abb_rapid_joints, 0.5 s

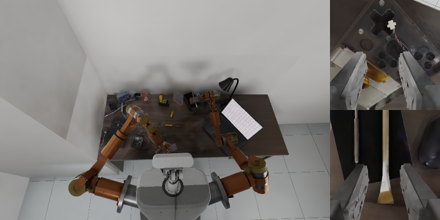R joints 160 -87 -79 -66 3 95 -3, 681 -262 125, 37 6 -93, 17 -98 1, 22. L joints -43 110 51 -106 -90 30 25, 279 22 36, 14 5 -99, -32 95 1, 22. Camera -98 27 1446, 47 -1 -88, -4 -100 -1
T_ROB_R: MoveAbsJ [160.0,-86.8,-78.9,-66.2,2.7,95.1,-2.8], vmax, fine, tool0;
T_ROB_R: g_MoveTo 21.6;
T_ROB_L: MoveAbsJ [-42.6,110.2,50.5,-106.3,-90.1,29.7,24.8], vmax, fine, tool0;
T_ROB_L: g_MoveTo 21.6;

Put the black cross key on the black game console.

T_ROB_R: MoveAbsJ [159.6,-86.9,-78.9,-66.0,2.5,94.8,-2.5], vmax, fine, tool0;
T_ROB_R: g_MoveTo 22.1;
T_ROB_L: MoveAbsJ [-41.5,111.3,50.9,-105.5,-89.5,29.6,22.9], vmax, fine, tool0;
T_ROB_L: g_MoveTo 20.7;
